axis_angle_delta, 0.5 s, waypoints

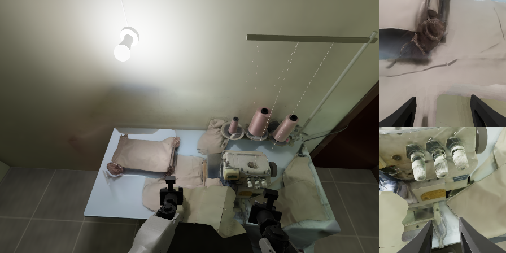R 358 -218 198, 69 -16 -71, -24 -97 -1, 29. L 470 144 46, 72 0 -69, 1 -100 2, 59. Base. Camera 162 62 982, 60 0 -80, 0 -100 0

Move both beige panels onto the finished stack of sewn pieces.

right position: -1.1 -1.8 1.2; rotation: 0.66 0.62 0.43 0.5; gripper: 3.0
left position: -0.1 -0.1 0.4; rotation: 0.16 0.98 -0.15 0.5; gripper: 6.0
base: 0.0 0.0 0.0
